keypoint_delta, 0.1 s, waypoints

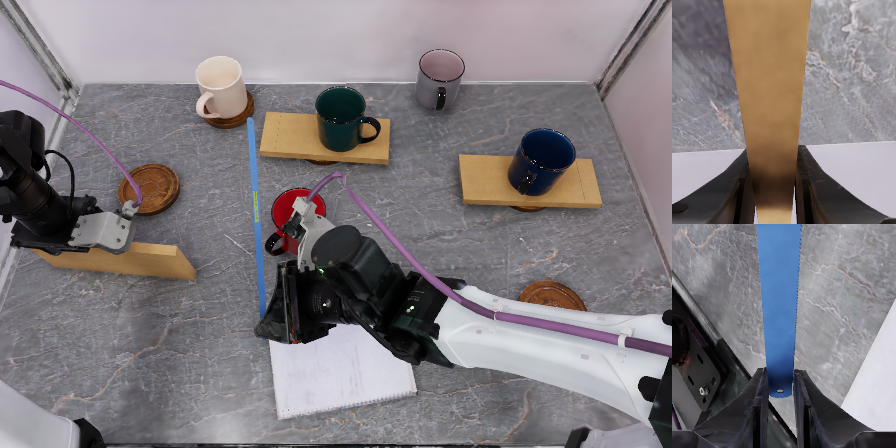R -96 603 185, -81 54 22, 58 70 42, 12. L -430 634 321, -1 100 1, -10 1 -99, 16. Camera 718, 0 87 49, 100 1 0

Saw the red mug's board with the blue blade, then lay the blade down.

R442481504478433498453426480 L499506496499499513495500481
